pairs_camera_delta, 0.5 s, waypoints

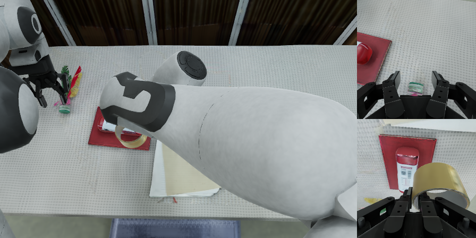R -135 1 751, -50 32 81, -4 92 -39, 9. L -406 -57 828, 8 82 56, -99 15 -7, 54. Camera 835, 0 -42 -91

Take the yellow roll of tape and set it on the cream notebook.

R: position x=+207 y=+21 z=+4 rotation rx=+1.2 ry=-0.4 rz=-0.1 grip=-9 | L: position x=-3 y=-13 z=+27 rotation rx=-0.3 ry=+5.6 rz=+11.1 grip=+1
